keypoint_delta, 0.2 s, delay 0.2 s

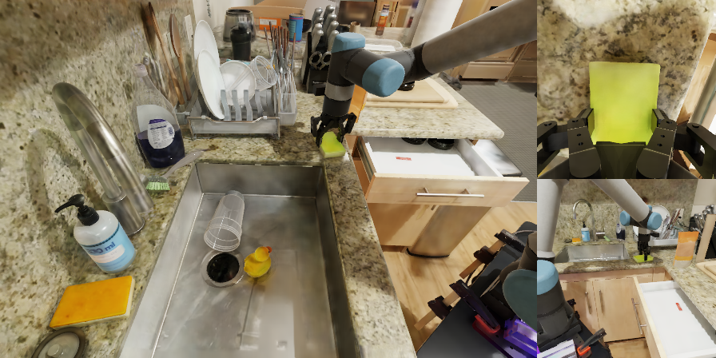R 197 464 686, 0 100 1, 98 -1 20, 56. Camera 638, 1 67 74, 100 -1 0

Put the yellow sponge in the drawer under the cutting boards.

R541477502539501509460501492
